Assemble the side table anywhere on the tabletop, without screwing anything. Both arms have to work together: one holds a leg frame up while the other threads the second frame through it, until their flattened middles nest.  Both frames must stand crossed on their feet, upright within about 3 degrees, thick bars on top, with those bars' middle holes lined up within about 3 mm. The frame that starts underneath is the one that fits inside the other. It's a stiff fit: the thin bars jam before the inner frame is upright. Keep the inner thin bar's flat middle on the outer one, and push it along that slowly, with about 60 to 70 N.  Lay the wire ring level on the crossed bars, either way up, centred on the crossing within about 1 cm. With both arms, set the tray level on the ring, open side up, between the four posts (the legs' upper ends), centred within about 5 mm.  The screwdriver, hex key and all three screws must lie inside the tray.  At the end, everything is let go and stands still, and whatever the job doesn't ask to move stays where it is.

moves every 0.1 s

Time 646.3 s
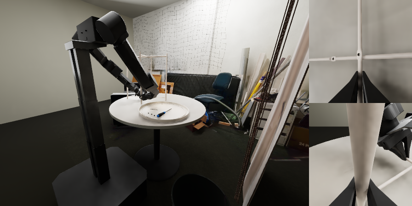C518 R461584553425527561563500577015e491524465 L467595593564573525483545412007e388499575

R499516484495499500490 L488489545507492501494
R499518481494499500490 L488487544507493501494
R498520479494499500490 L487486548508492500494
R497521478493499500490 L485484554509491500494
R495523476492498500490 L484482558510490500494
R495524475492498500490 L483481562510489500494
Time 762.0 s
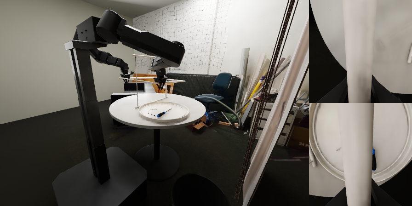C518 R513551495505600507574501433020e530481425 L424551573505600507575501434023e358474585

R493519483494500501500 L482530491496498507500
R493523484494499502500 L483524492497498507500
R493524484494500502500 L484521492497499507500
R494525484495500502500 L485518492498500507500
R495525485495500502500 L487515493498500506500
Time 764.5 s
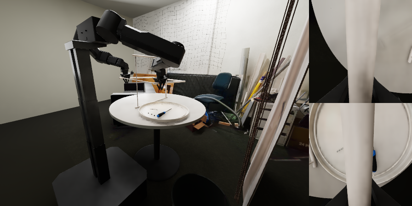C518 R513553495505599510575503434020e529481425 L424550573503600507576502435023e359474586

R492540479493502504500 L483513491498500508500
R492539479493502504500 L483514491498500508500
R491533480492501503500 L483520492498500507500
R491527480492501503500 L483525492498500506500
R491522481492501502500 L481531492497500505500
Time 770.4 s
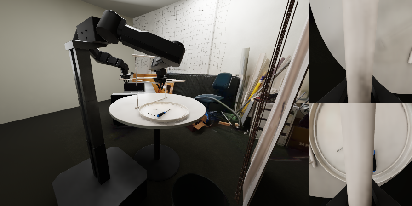C518 R513552495506599509575501434020e530481425 L424552573504600507576502435024e358475585

R492540479494501504500 L483513492499500507500
R492540479493502504500 L483512491499500508500
R492539478493503504500 L482514491498500508500
R491539479493502504500 L483514492498500507500
R490533480492501504500 L482520492498500507500
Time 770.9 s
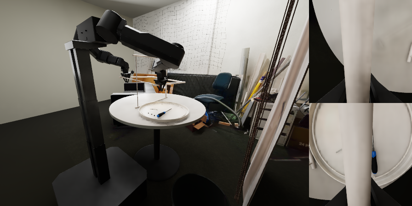C518 R513555495505599510574503433020e529483424 L425548572503600508575503434024e360473586

R490528480492501503500 L481525493497499506500
R490522480491501502500 L480530493496499506500
R490518480491501502500 L479535493496499506500
R491514482492499501500 L478539493496498506500
R493512481492499500500 L478541492495497507500
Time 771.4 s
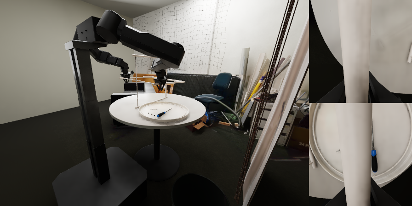C518 R513553495505600509574502433020e529482425 L424550573505600508575502433024e358474586

R493513480491499500500 L479540491495497507500
R492514481492500501500 L480539491495498507500
R492521481493500502500 L480532491496498507500
R492526481494500503500 L480526491497498508500
R492531480494500503500 L480521491497498508500
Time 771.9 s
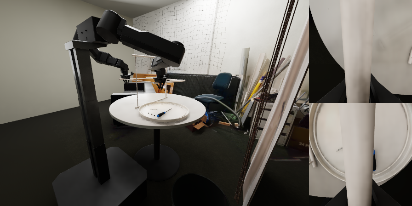C518 R513551495506600508575501433020e530481426 L424552573505600507575501434023e358475585

R492536479494501504500 L481517491497499509500
R492540479494502504500 L482513492498500509500
R493541478493502504500 L483511492499500508500
R492540478492502504500 L483512492499500507500
R491539478493502504500 L483513492499500507500
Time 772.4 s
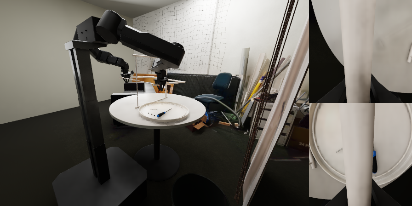C518 R513555495505599510575503433020e529483424 L425549572503600508575503434024e359473586

R490533480493502504500 L481520493498500507500
R490528479492501503500 L481525493497499506500
R490523480491501502500 L480530494497498506500
R490518480491500502500 L479535494496498506500
R491514481491499501500 L479538493495498506500
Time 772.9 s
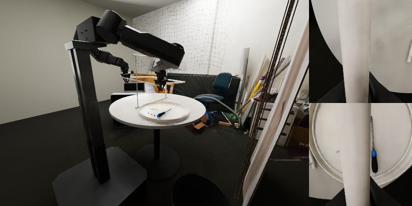C518 R513554495504600509574503433020e529483425 L424549573504600508575502433024e359473586

R492512479491500500500 L479541493495498506500
R492513480492500500500 L480540492496498506500
R492514480492499501500 L480538491496497507500
R492521480492499502500 L480532491496498508500
R492527480493500503500 L481526491496498508500
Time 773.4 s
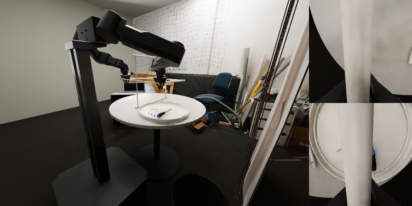C518 R513551495506600508574501433020e530481426 L424553573506600507575500434024e357475585

R492532479494500503500 L481521491497499509500
R492537478494501504500 L482516491498499509500
R492540478493502504500 L483513492499500508500
R491542477492502504500 L483511492498500508500
R490541478493502505500 L483513491498500508500
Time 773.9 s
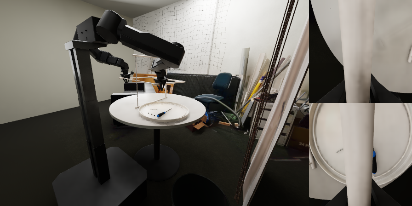C518 R513554495505599510575503434020e529482424 L424550572503600507575503434024e359474586

R489539479493502505500 L483514493499500508500
R489534479492502504500 L482519493498500507500
R489528479491501503500 L481525494497499506500
R489523480491500502500 L480530494497498505500
R490519481491500502500 L479534494497498505500
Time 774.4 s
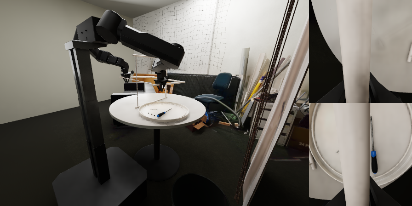C518 R513555495504599509574503433020e529483424 L425549572504600508575503433024e359473586

R491515480491500501500 L479538493496498506500
R493513479491500500500 L479540492495498507500
R492513480492499500500 L480540491495498506500
R492515480492499501500 L480539491495498506500
R491521480493499502500 L480532491496498507500
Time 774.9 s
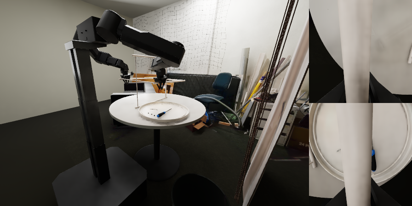C518 R513552495506600508574501433020e530481426 L424553573506600507575500433023e357476585

R492527480493500502500 L480526492497498509500
R492532479493500503500 L481521491497498509500
R492537479494500504500 L482517492498499509500
R492540477494502504500 L482513492499500508500
R491542477493503504500 L482511492499500508500
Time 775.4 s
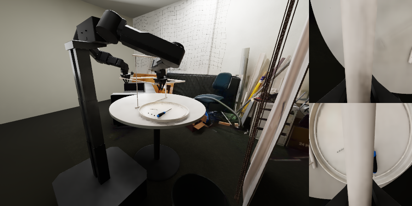C518 R513554496505599510575503434020e529482425 L424551573503600507575502434024e359474586

R491539479493502504500 L483512492498500508500
R491536480493501504500 L485513493499500507500
R490533482494501504500 L485513494499500506500
R490529484494501504500 L485515495498500505500
R490524485494501503500 L486516496498500505500
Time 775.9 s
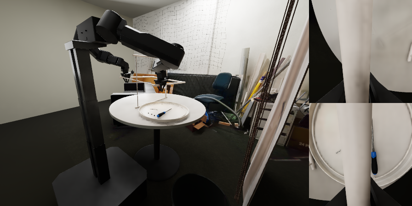C518 R514556495504599510574504433020e529483424 L425548572503600508575503433024e360473586

R490521487494500502500 L486516497499499505500
R490520488494500502500 L486516497499499505500
R490520488495500502500 L486517496498499505500
R490520488495499503500 L486517496498499505500
R490520488495499503500 L486516497499499505500
